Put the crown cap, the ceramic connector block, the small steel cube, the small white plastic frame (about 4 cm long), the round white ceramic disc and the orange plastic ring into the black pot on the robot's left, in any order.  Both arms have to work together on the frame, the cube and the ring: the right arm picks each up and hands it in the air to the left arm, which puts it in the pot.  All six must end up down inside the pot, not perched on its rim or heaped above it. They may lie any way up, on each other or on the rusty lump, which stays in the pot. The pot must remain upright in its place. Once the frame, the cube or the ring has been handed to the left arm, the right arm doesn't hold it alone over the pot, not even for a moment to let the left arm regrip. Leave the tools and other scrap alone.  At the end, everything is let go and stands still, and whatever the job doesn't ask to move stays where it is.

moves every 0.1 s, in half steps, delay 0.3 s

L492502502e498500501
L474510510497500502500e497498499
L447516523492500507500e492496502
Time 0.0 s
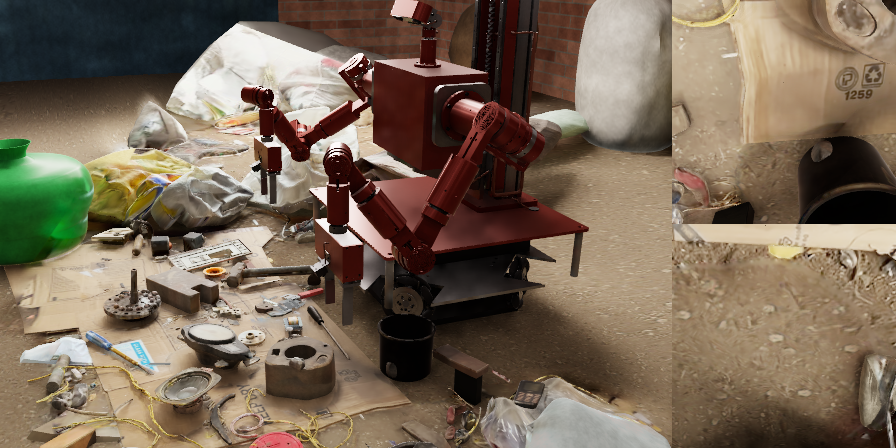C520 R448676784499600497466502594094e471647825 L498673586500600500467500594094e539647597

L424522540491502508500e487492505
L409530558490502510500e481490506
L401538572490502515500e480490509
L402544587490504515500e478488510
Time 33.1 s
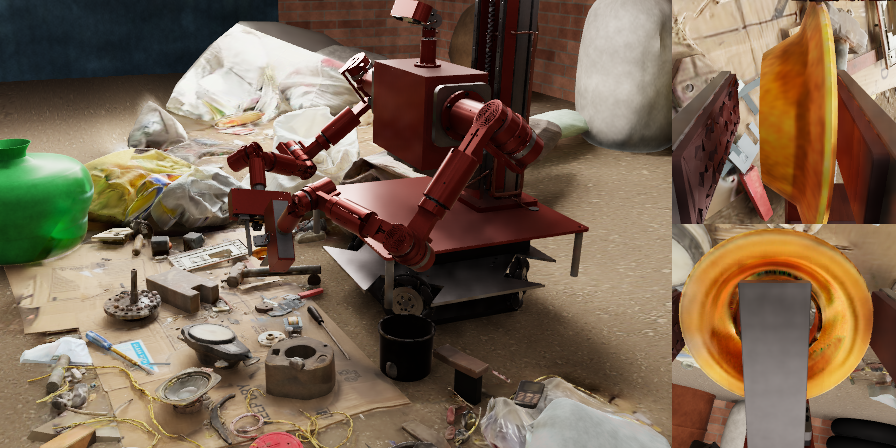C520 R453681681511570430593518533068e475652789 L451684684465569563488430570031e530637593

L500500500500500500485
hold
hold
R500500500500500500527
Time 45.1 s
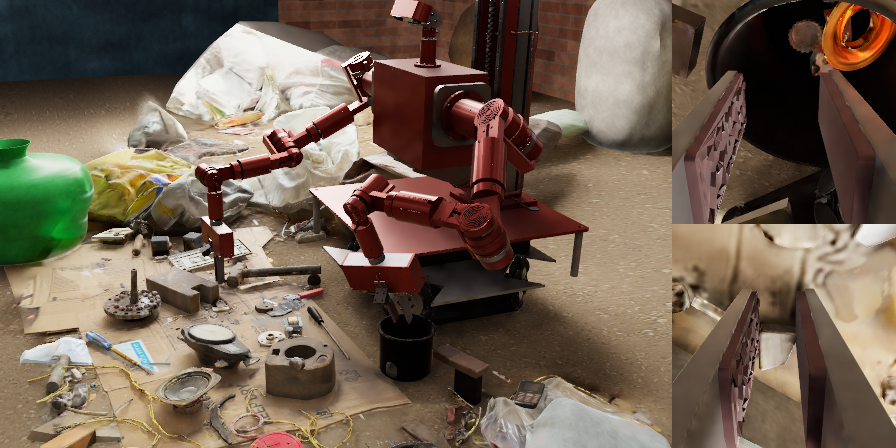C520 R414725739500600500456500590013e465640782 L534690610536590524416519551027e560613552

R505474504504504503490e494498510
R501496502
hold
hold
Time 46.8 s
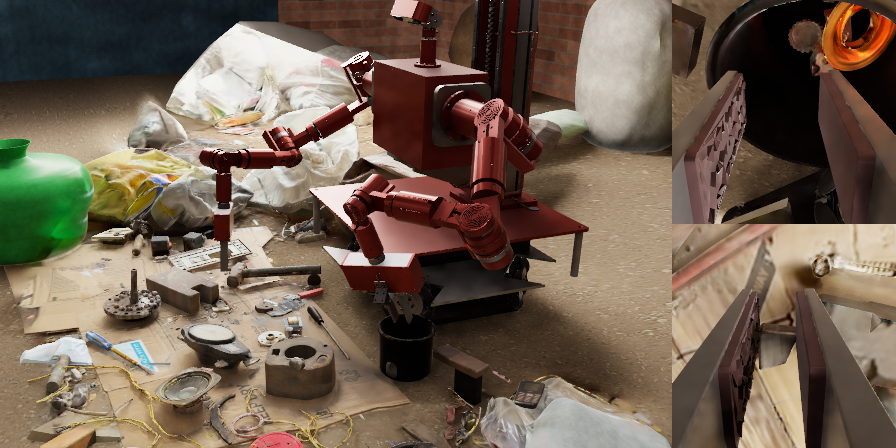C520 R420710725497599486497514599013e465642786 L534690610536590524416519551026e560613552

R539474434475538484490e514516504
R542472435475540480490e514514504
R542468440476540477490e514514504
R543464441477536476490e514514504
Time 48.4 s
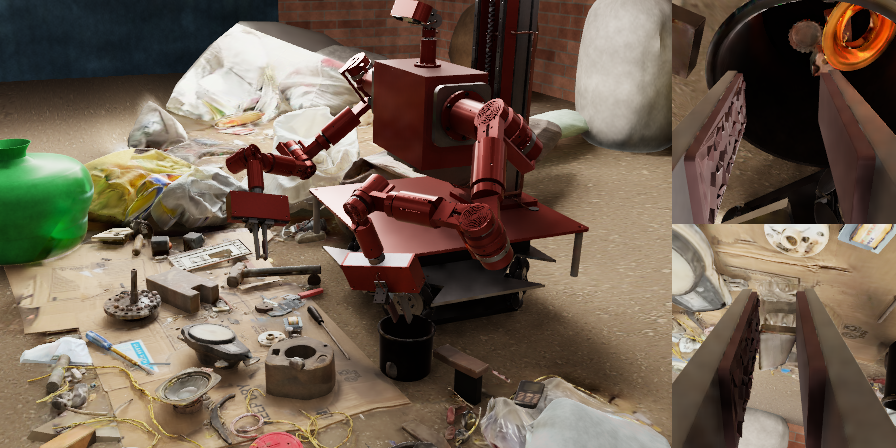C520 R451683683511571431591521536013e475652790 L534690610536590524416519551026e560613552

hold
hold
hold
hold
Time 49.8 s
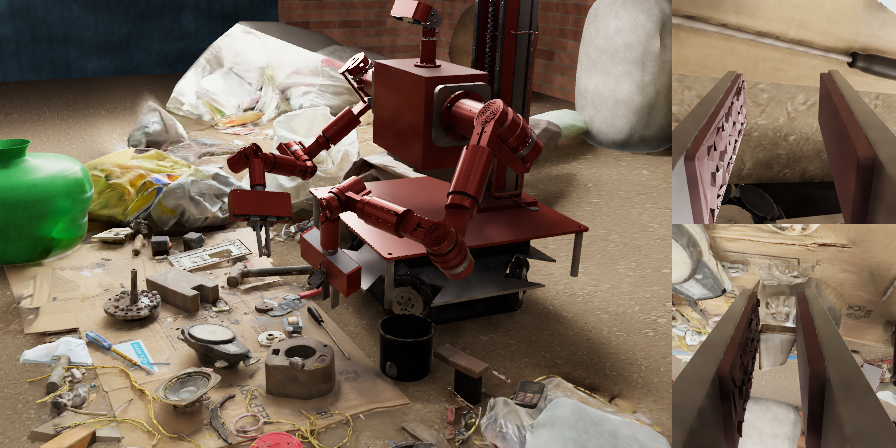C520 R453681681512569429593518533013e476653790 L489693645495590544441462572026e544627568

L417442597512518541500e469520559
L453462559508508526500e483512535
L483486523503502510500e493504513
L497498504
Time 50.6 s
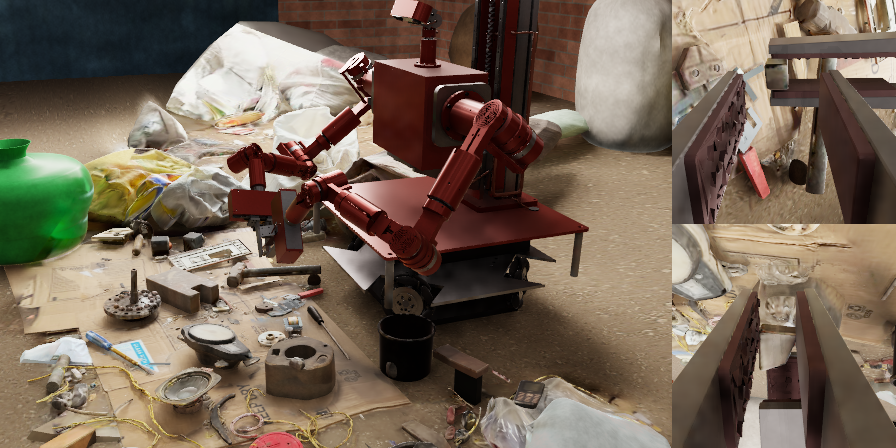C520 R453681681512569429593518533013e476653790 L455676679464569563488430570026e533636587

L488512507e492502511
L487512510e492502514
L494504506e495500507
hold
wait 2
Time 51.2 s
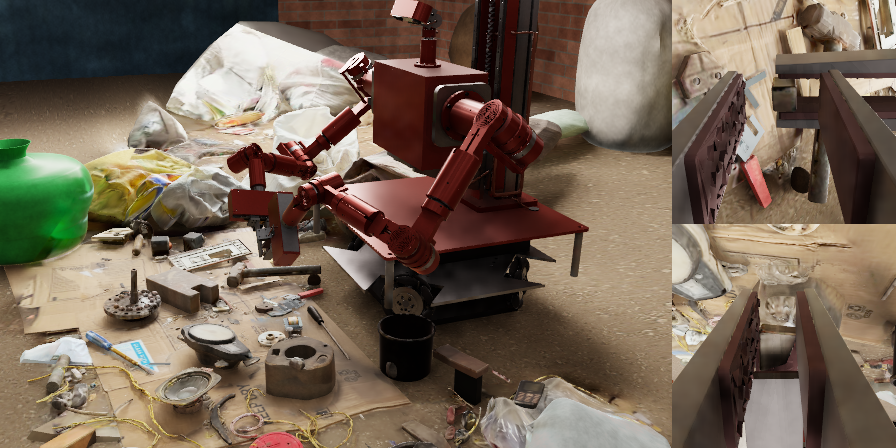C520 R453681681512569429593518533013e476653790 L453678680464569563488430570026e532636588

hold
L500500500500500500473
L500500500500500500473
L500500500500500500490
L500500500500500500493
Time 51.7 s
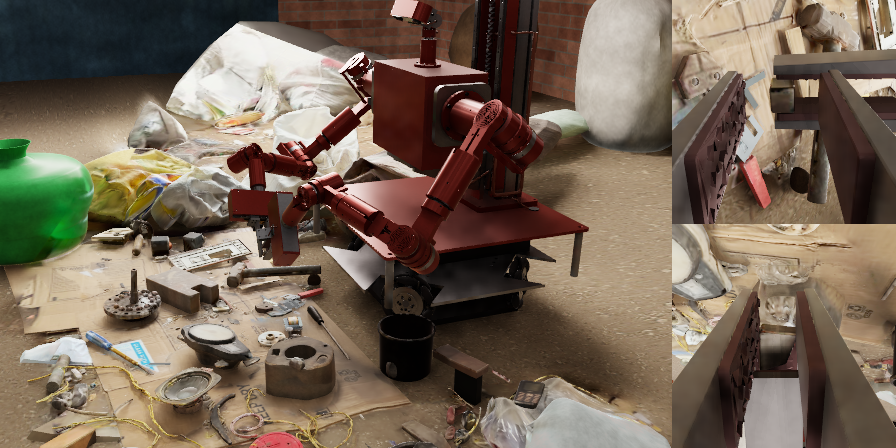C520 R453681681512569429593518533013e476653790 L453678680464569563488430570018e532636588

L500500500500500500493
L500500500500500500493
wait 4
R500500500500500500520
R500500500498500501520
R500500500498500501511
hold
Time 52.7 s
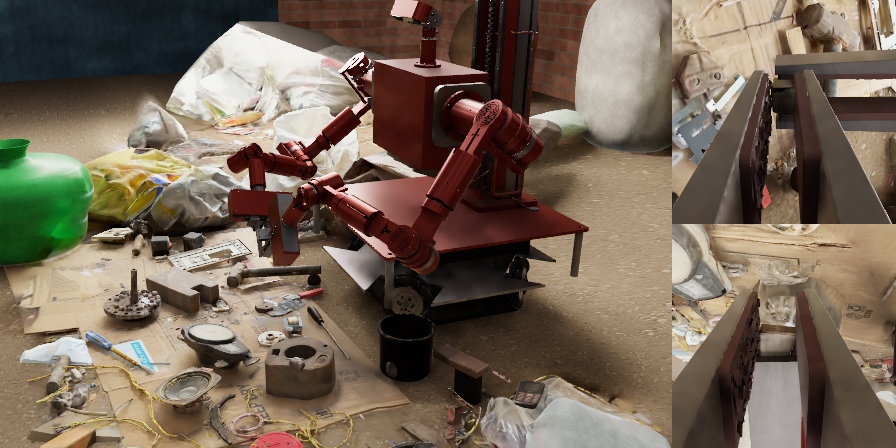C520 R453681681512569429593517533017e476653790 L453678680464569563488430570008e532636588

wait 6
L514510488498498492493e502496492
L555534451494494473493e514488467
L606556408489488451493e530480439
L654564370483482434493e543468421
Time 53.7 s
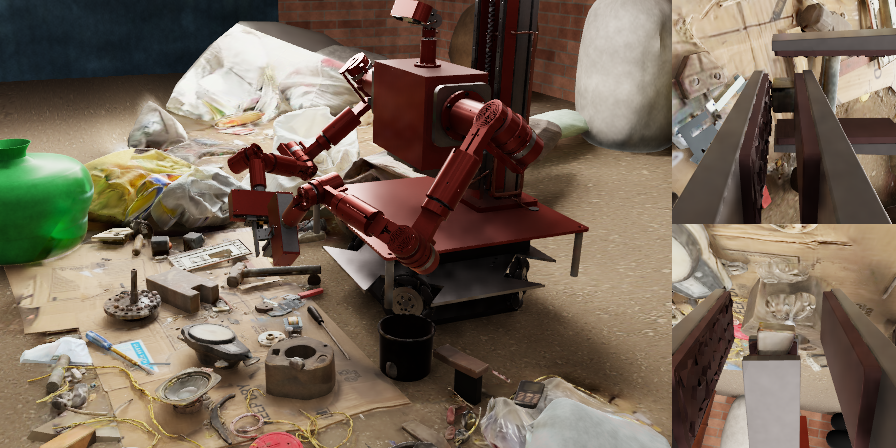C520 R453681681512569429593518533032e476653790 L454679680464569563487430570008e533636587

L693556345476478424493e555458410
L717532339469476421493e562450410
L719502347468476424493e562446419
L700480362469480433493e562446431
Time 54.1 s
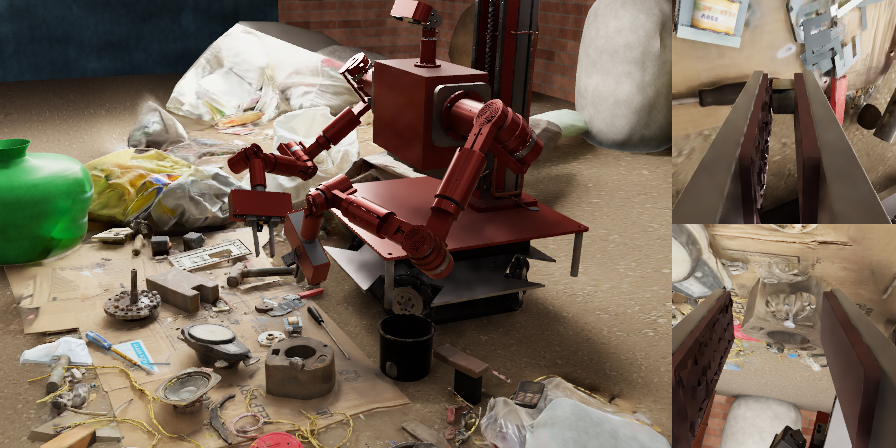C520 R453681681512569429593518533032e476653790 L480690658490584553454449573008e539631575

L659470395473486448493e549456449
L596476442483492470493e530472472
L535492476494498490493e514488488
L506498494
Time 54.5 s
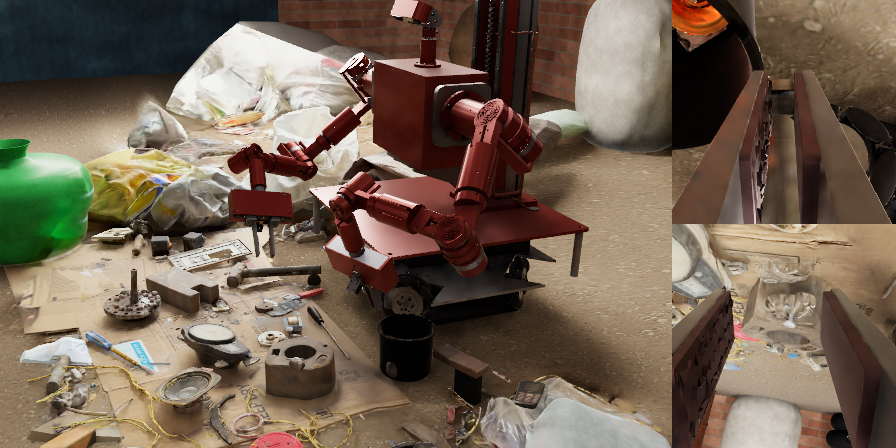C520 R453681681512569429593518533032e476653790 L525690627531589533428499569008e551621559

hold
hold
hold
L504516503499498503493e509510500
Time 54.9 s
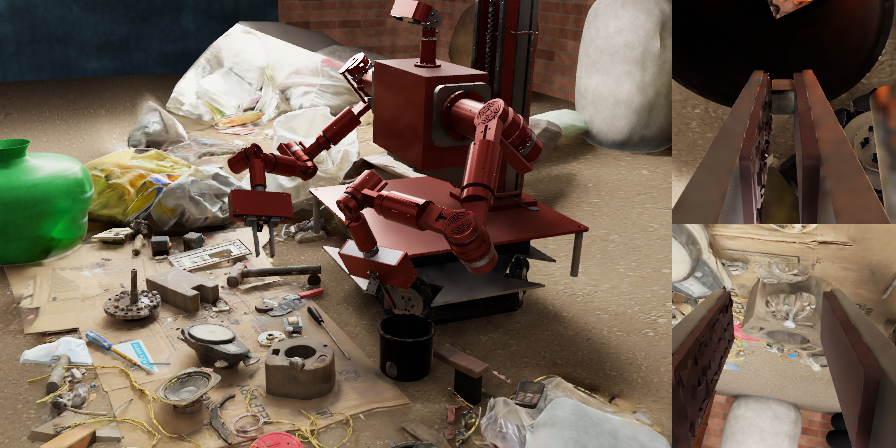C520 R453681681512569429593518533032e476653790 L533688622538587530427509568008e554617556

L514552504e524532502
L531588506497496504493e541552507
L540600510497496506493e553560509
L543588510498498505493e552552510
L533556509e536532507
L516522505e515514503
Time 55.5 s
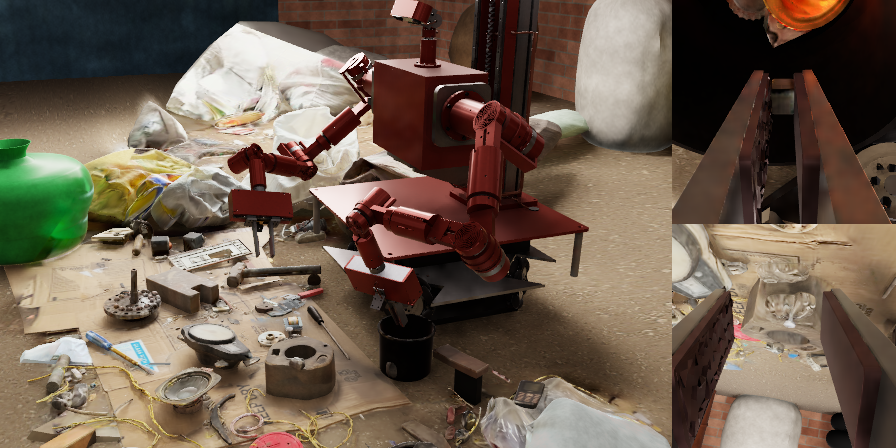C520 R453681681512569429593518533032e476653790 L537701623535589530425507566008e560624557

L503504501
hold
hold
hold
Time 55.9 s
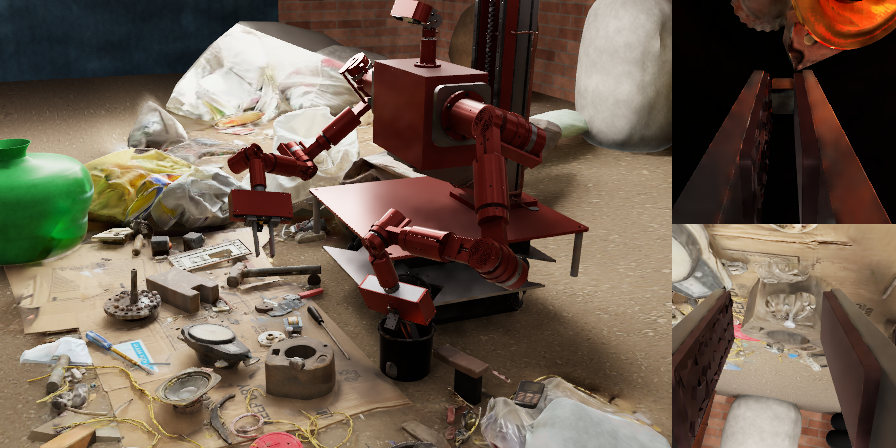C520 R453681681512569429593518533032e476653790 L543712625534589529425507566008e566631559

L501498502498500501521
L500498500498500501521
L500500500500500500510e513516507
Le513516507
hold
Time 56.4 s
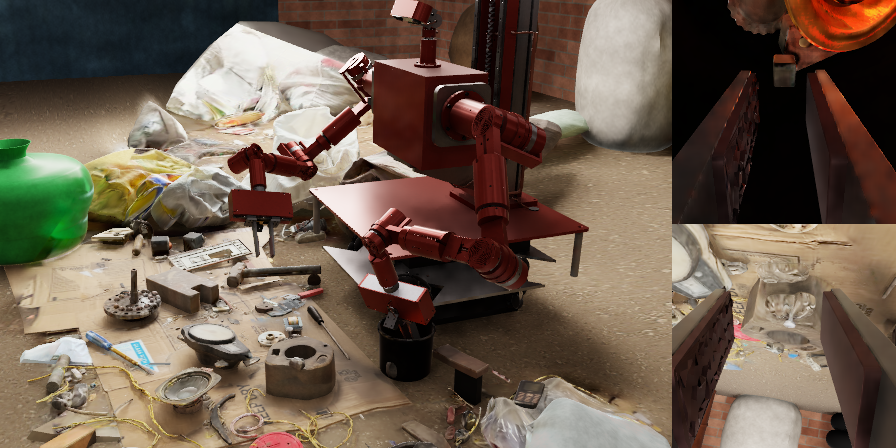C520 R453681681512569429593518533032e476653790 L542711625533590529425506565023e567631559

hold
hold
L490490494e496496497
L466464480497502502500e474472491
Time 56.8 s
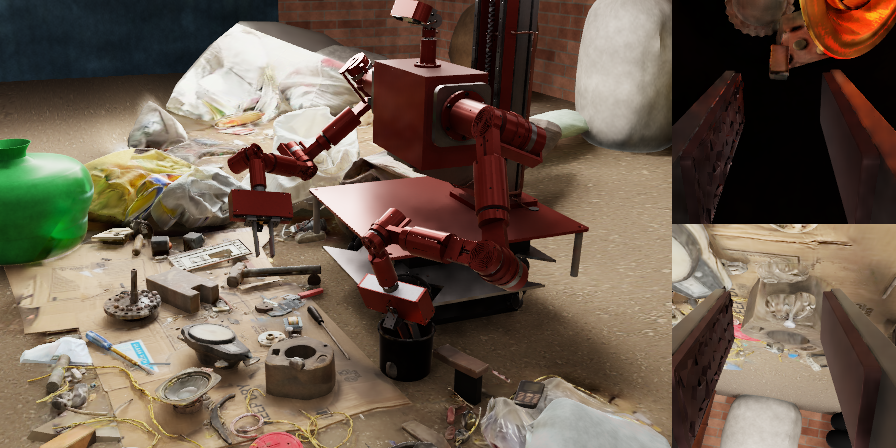C520 R453681681512569429593518533032e476653790 L542711625533590529425506565028e567632559

L440432467494504506500e453446485
L430414461494504506500e446432482
L439416465496504505500e454432487
L460442479497504504500e470454492
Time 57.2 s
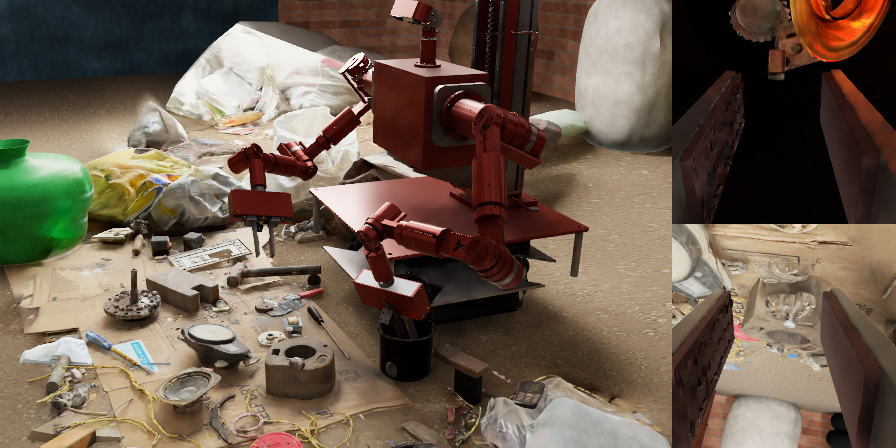C520 R453681681512569429593518533032e476653790 L540708623533590528425507566028e565630558

L486478492e489484497
L497494499
hold
hold
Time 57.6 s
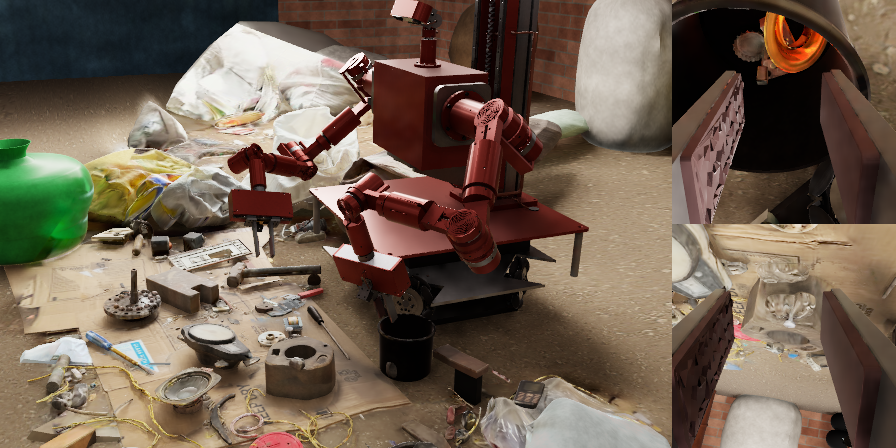C520 R453681681512569429593518533032e476653790 L526691616530592524426506567028e555617555

hold
R499504498501498502500e498498497
R495514496505494509500e498496492
R491530496510490517500e498496485
R485544494512484525500e498494480
R481554495516478532500e498492476
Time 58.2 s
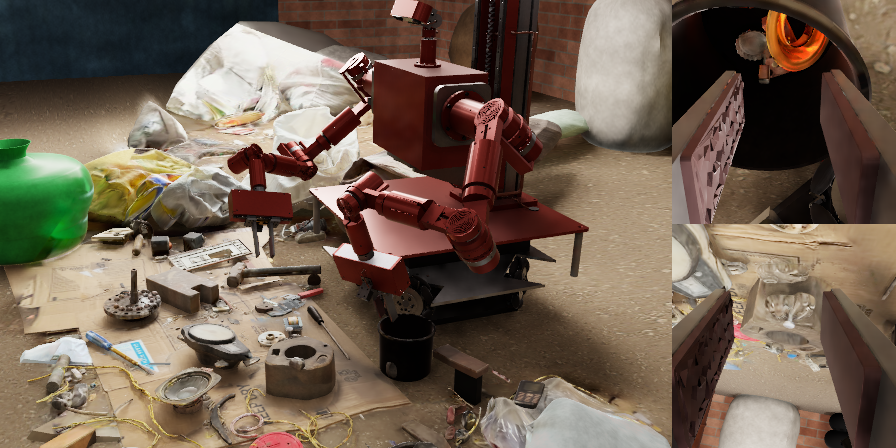C520 R453682681512569429592519534032e476653789 L527691616530592524427506568028e555617555

R476560498519474538500e499490470
R471564502524468542500e499488466
R465568508528464546500e498486464
R461564508529460548500e500484463
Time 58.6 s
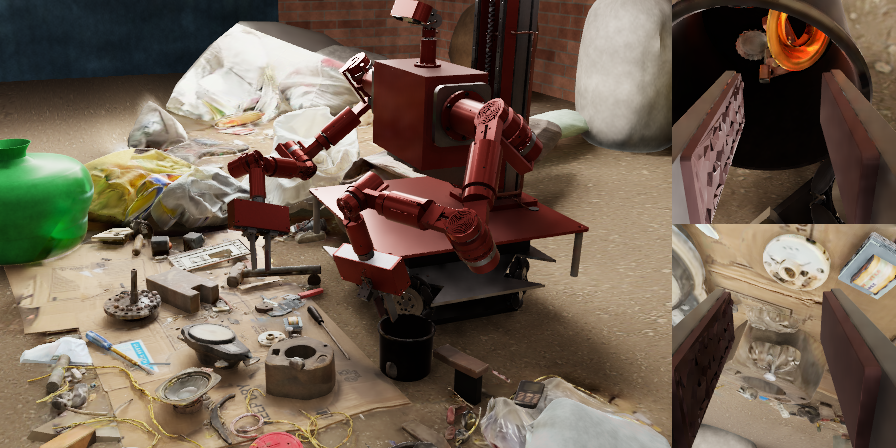C520 R449692680506578438581533549032e476651785 L527691616530592524427507568028e555617555

R456558516534456548500e499482462
R452548520535454547500e501482461
R448540522536454544500e503482464
R447530523537456541500e502482467
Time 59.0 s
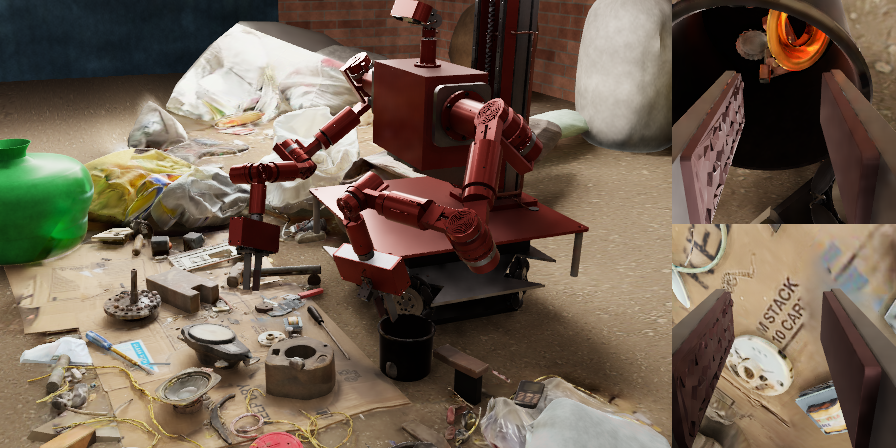C520 R441707682491589456547542577032e475648777 L527691616530592524427507568028e555617555

R447520523536458539500e503484469
R448510522534462536500e503486473
R455504518530468529500e502486476
R462500514526474522500e503488480
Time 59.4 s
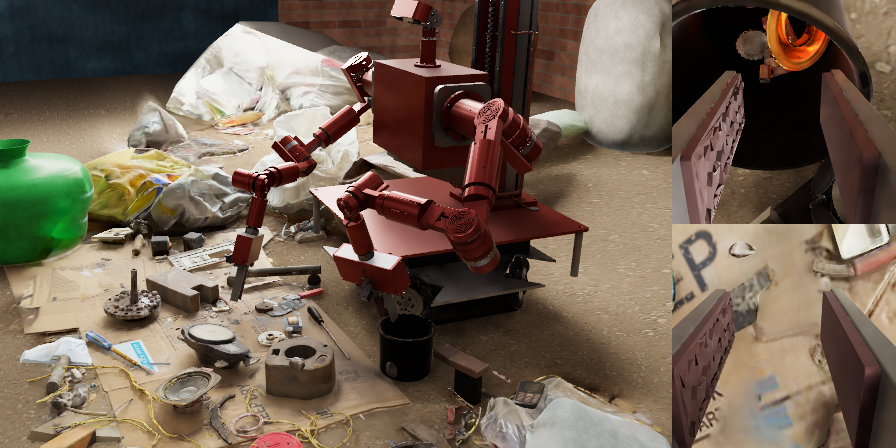C520 R430715688472593476504526596032e476644769 L527691616530592524427507568028e555617555

R470498512520480516500e503492485
R485496506510488510500e502496495
R495498503502496503500e500500500
hold
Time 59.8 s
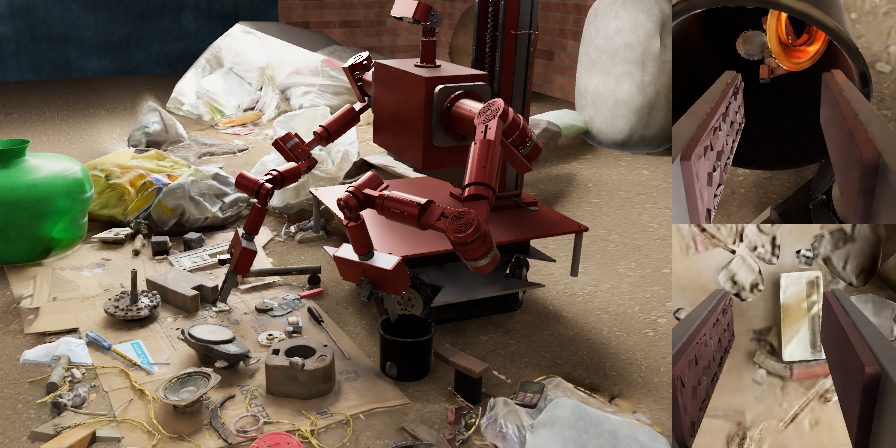C520 R421716691458590488478503597032e476642764 L527691616530592524427507568028e555617555

hold
hold
hold
R493510499e505498493
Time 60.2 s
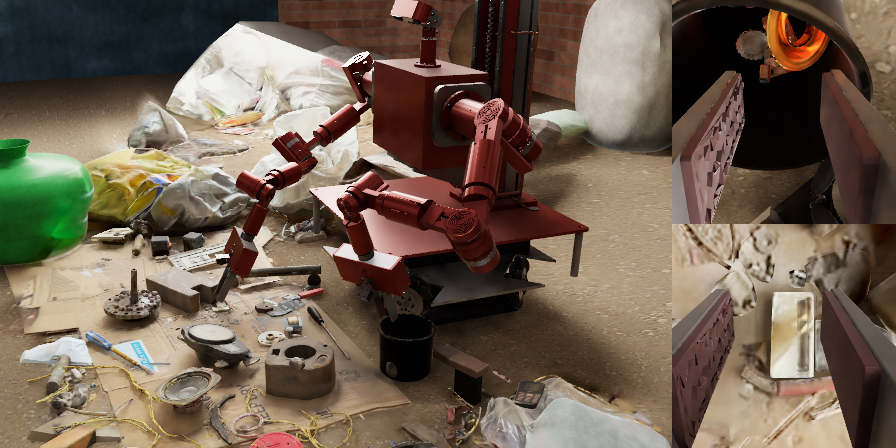C520 R419715692456589488474500597032e477641764 L527691616530592524427507568028e555617555

R479534500498504501500e515498482
R476552502e520500479
R488544502e516500484
R496518500e507502496
hold
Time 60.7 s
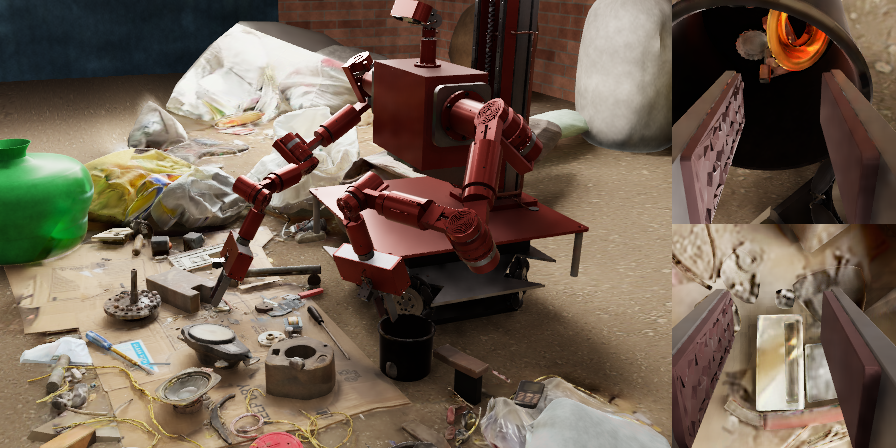C520 R416718692454588489476500597032e477641762 L527691616530592524427507568028e555617555

hold
hold
hold
R500500500500500500468
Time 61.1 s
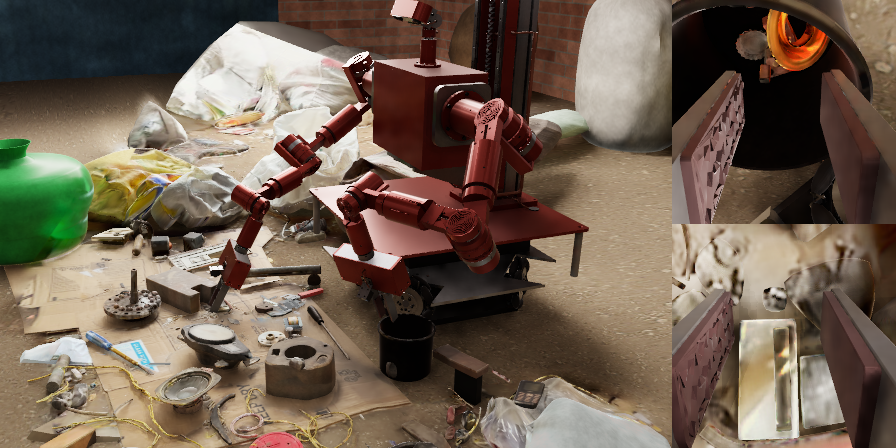C520 R414724693455588489476500597032e480641760 L527691616530592524427507568028e555617555

R502500499500500500468
R500500500500500500481
R500500500500500500481
R500500500500500500481
hold
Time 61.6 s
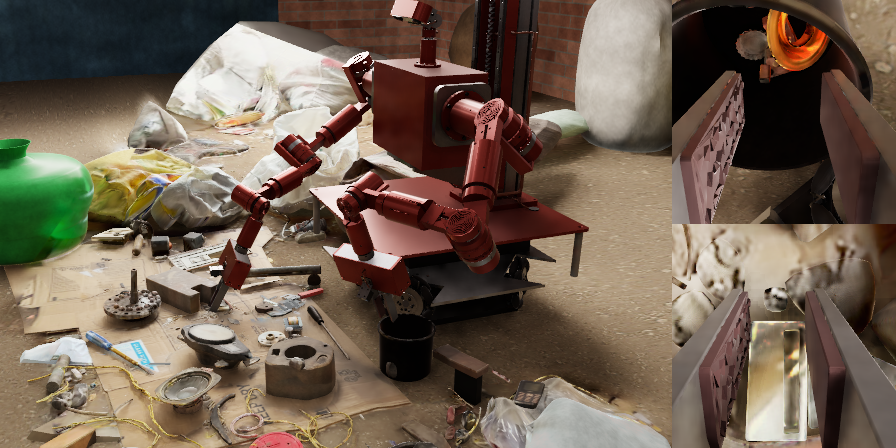C520 R414724693455588489476500597020e480641760 L527691616530592524427507568028e555617555

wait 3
R500490500499502503490e495504507
R507470501497508506490e487506519
R519464505498510508490e482508526
R522476506501506506490e486504520
R510494506e495500507
hold
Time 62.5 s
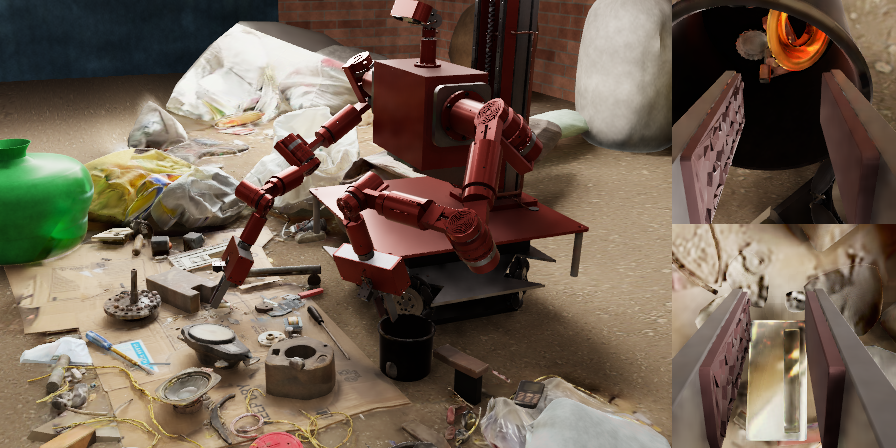C520 R416720691452587488478502598020e479642762 L527691616530592524427507568028e555617555

hold
hold
hold
R502500499497502499490e499502503
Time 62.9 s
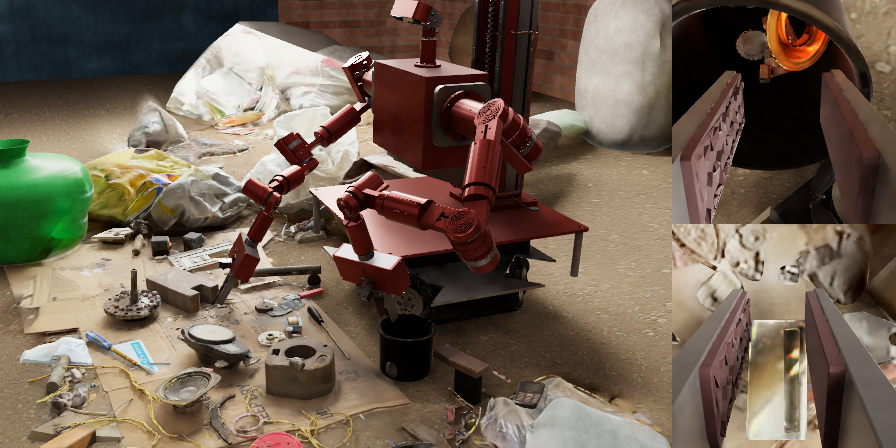C520 R419718692450586490481500598020e477642764 L527691616530592524427507568028e555617555

R507496496494508497490e499500503
R514490492489516492490e498498501
R523484487484522488490e497498502
R526480485480528484490e495496503
R531474482476534482490e493496504
R536470482475538480490e493496504
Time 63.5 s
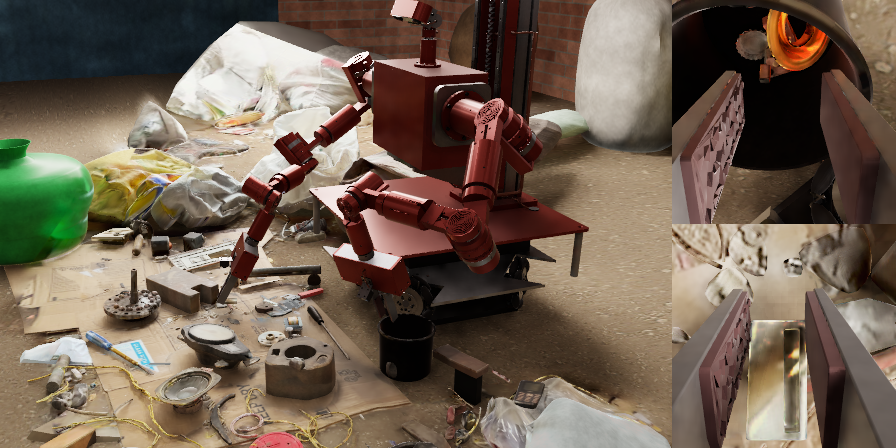C520 R421717691452587489489507599020e477642764 L527691616530592524427507568028e555617555

R539464480474540478490e491496505
R542460481475542475490e491494505
R544456480474544474490e490494503
R545452482475546473490e491494505
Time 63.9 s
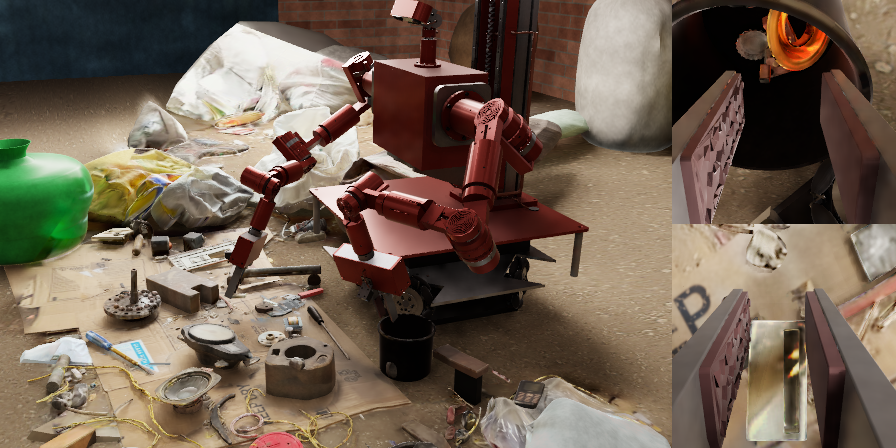C520 R428711688462591484518524595020e476641765 L527691616530592524427507568028e555617555

R544450484477544472490e490494503
R543448487480542472490e491494505
R542448490483540473490e490494503
R539448492484536475490e491494505
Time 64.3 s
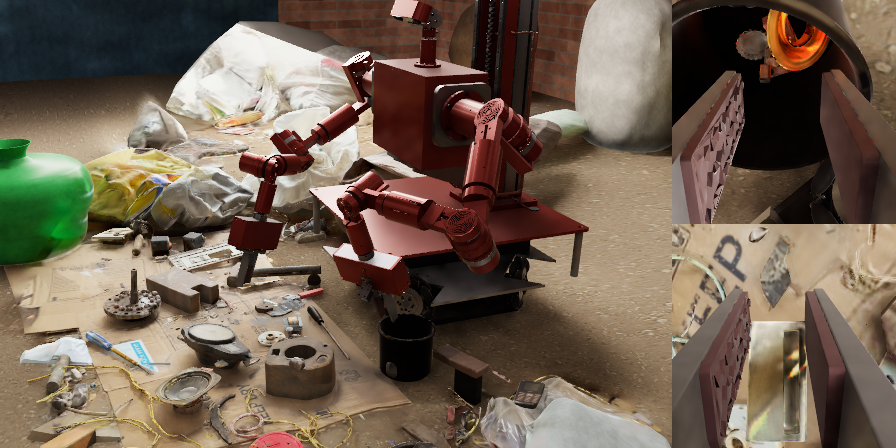C520 R438702684475594477555533577020e474640766 L527691616530592524427507568028e555617555

R536452494486532476490e493496504
R530456497488530479490e495494503
R527462499490526483490e495496503
R521470500494520485490e495496503
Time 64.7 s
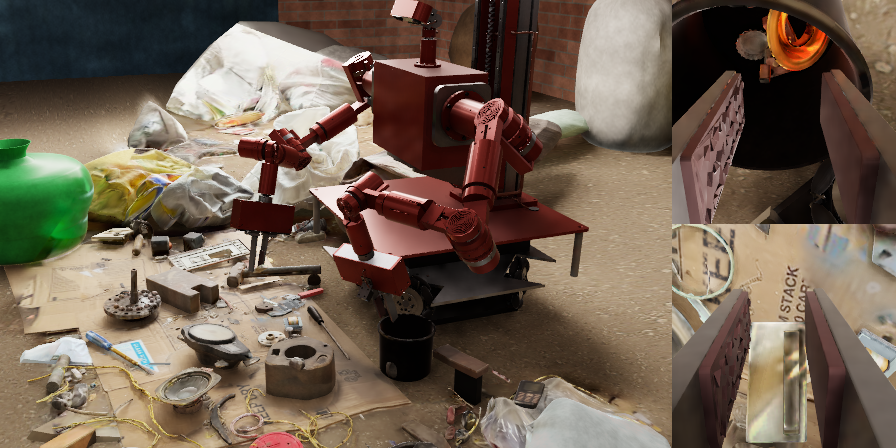C520 R447691682487595471581528552020e472639766 L527691616530592524427507568028e555617555

R514478501496514489490e496496500
R509486500497508495490e498498501
R503494501e500500500
hold
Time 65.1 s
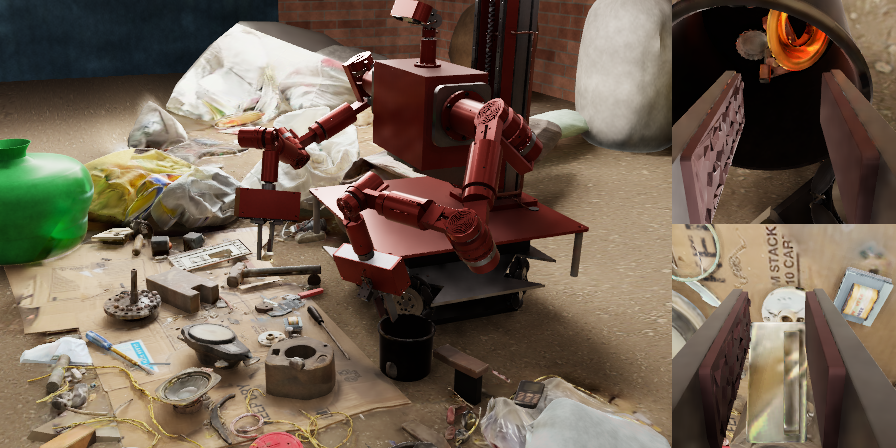C520 R452683681493594467592519535020e471638767 L527691616530592524427507568028e555617555

hold
hold
hold
L478504515504502507500e494506506
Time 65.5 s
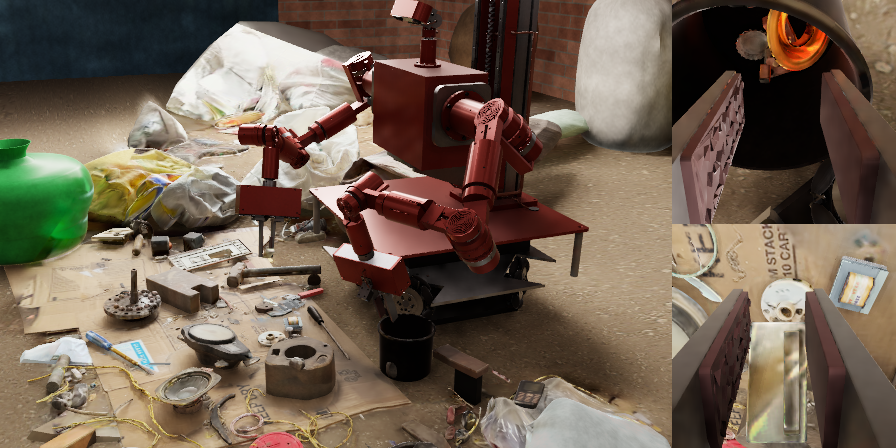C520 R453682681494594466593518533020e471638767 L527691616530592524427507568028e555617556

L421512556515510526500e476522523
L354512608527520549500e456542543
L307494650536528564500e441554563
L285464676540530574500e436556578
L295434678537530578500e441552584
L324416664531526575500e450546583
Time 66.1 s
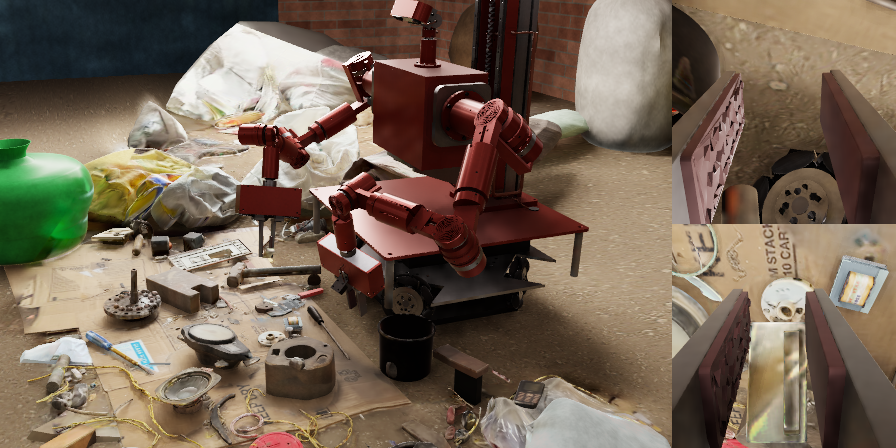C520 R453682681494594466593518533020e471638767 L505693633509593535437478575028e549623562

L369418626523518561500e463532569
L426444576513510536500e478518542
L475478528504502511500e491506517
L496496505
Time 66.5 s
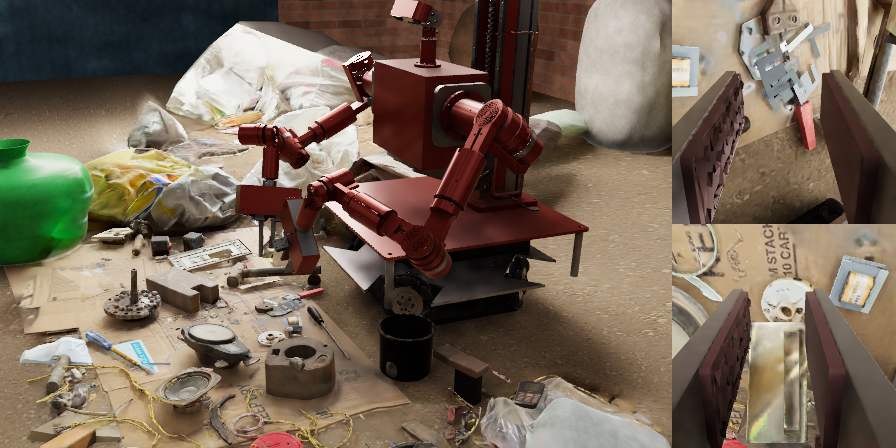C520 R453682681494594466593518533020e471638767 L464678668471575559479434573028e537633578

hold
hold
hold
L493512508e498504508
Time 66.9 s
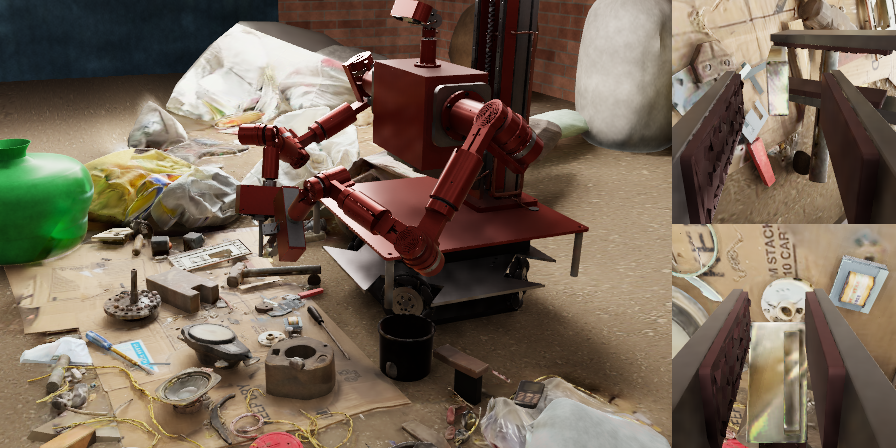C520 R453682681494594466593518533020e471638767 L457673674465569563488430570028e535635583

L482534521e491510521
L482536524e490510524
L492516511e497504511
hold
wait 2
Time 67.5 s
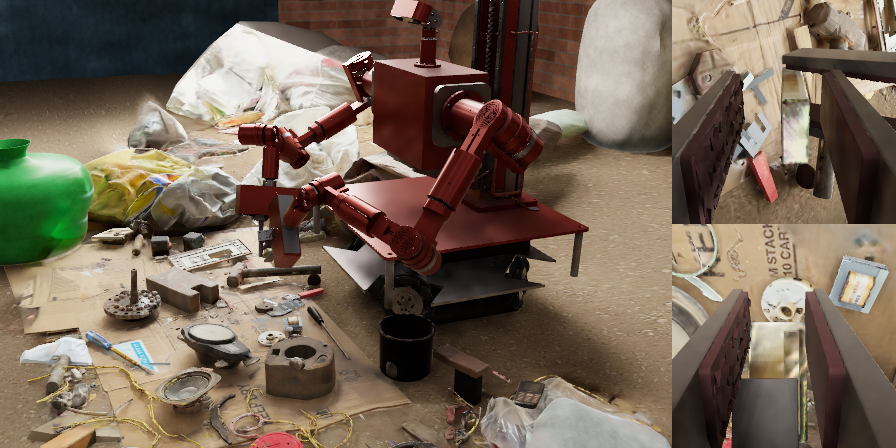C520 R453682681494594466593518533020e470638767 L454678677464569562487430570028e533636587

hold
L500500500500500500472
L500500500500500500472
L500500500500500500488
L500500500500502500493
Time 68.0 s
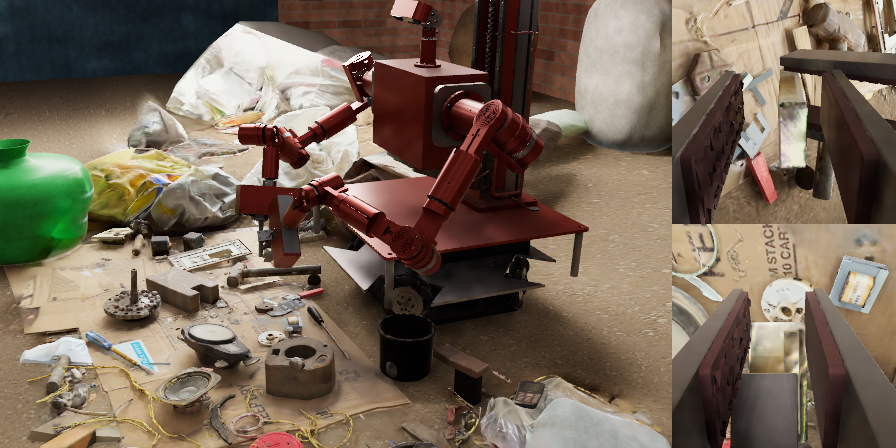C520 R453682681494594466593518533020e471638767 L454679677464569563487430570020e533636587

L500500500500500500493
L500500500501500502493
hold
hold
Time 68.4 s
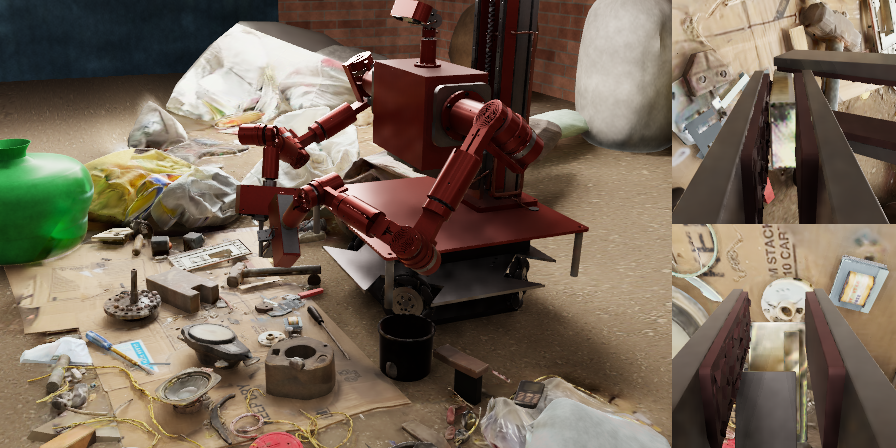C520 R453682681494594466593518533020e471638767 L454678678464569563488430570007e533636587

hold
hold
R500500500500500500526
R500500500500500500526
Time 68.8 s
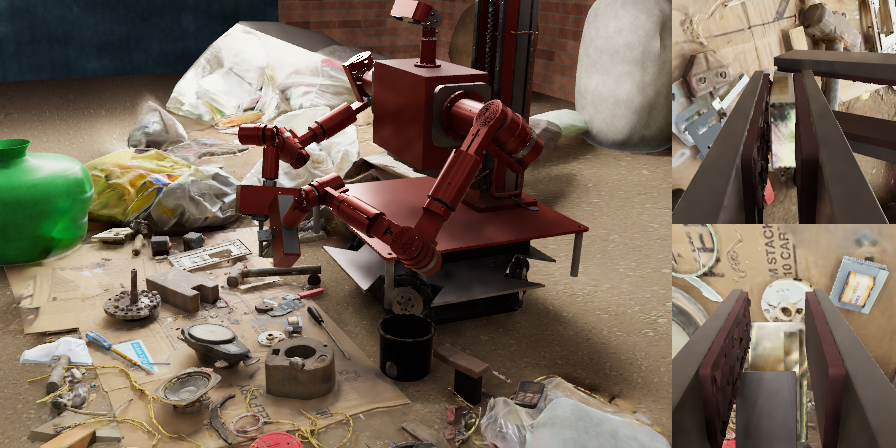C520 R453682681494594466593518533020e471638767 L454678678464569563488429570007e533636587

R502500499500498500517
hold
hold
hold
hold
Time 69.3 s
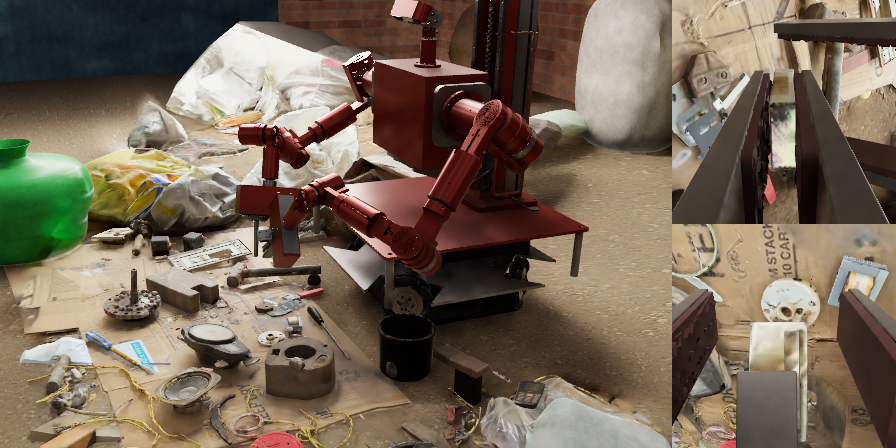C520 R453682681494594466593518533045e471638767 L454678678464569563489430570007e533636587

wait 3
R495486512499502498500e490496510
R486452540e466484533
R479420576497502499500e444472559
R483410599e438466574
R489424603503500501500e447464569
R492452571e466472545
R495482528e487488519
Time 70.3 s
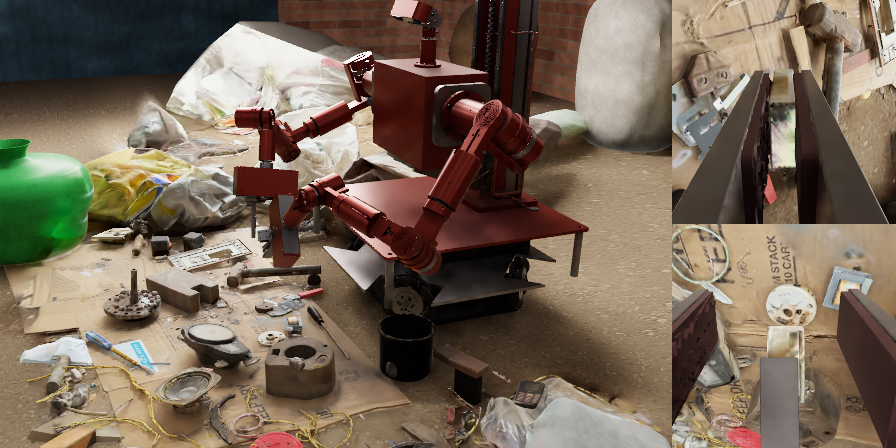C520 R451670693495593465593517532045e463634775 L454678678464569563489430570007e533636587

R498498505
hold
hold
hold
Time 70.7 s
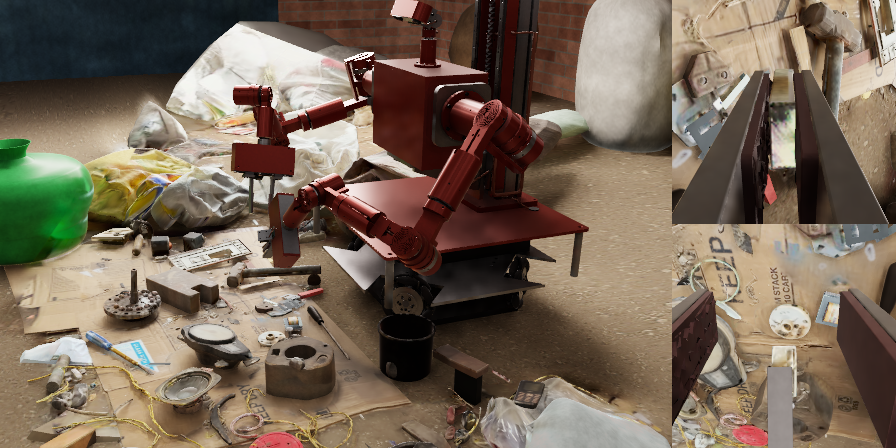C520 R449660705494594466593518532045e456629784 L454678678464569563489430570007e533636587

L509506492499498494493e500496496
L534518474496494481493e505490484
L565532448492490465493e510484469
L594540422487486452493e516476454
L621540402482480444493e522468446
L641534384475476439493e527462439
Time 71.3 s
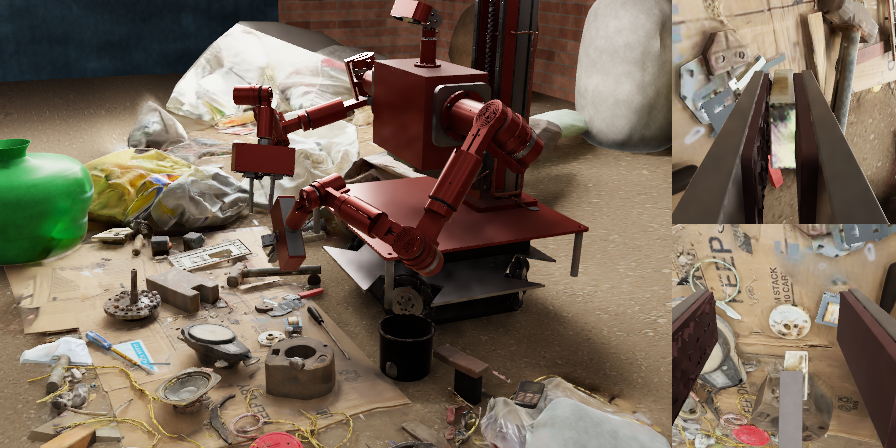C520 R449660705494594466593518532045e456629784 L457680675467571562482431570007e534636585

L658522372471476436493e530458439
L664504368467476438493e536456441
L661490370465476442493e536456445
L646476384465478451493e535458453
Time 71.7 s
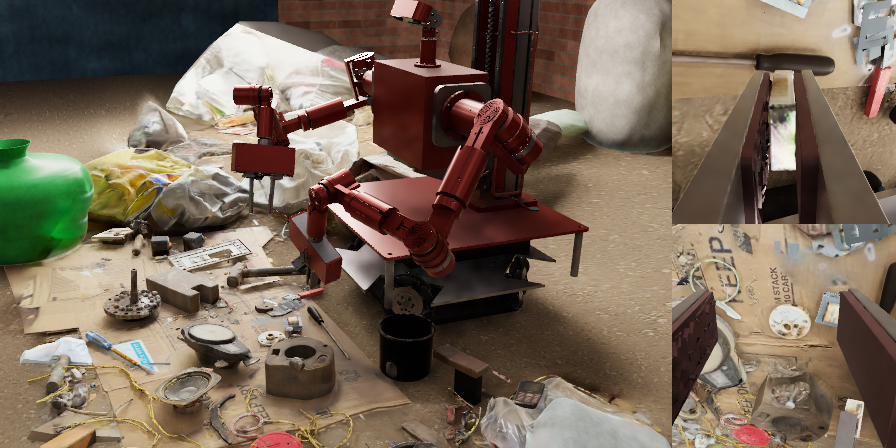C520 R449660705494594466593518532045e456629784 L487690652498589546443461572007e539628573

L625470400467482459493e531464462
L591472426476488470493e524472473
L552482457487492485493e516484484
L518492483494496494493e506494494
